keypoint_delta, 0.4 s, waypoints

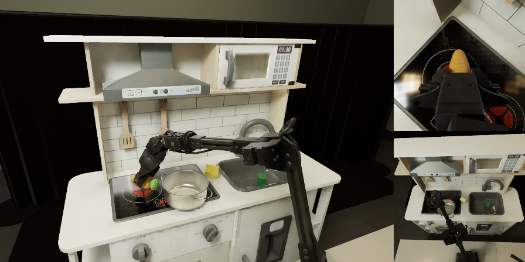R -138 381 577, -45 86 25, 46 -1 89, 36. Camera 416, 1 38 93, 100 -2 0

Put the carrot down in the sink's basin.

R505437499520499543490500476
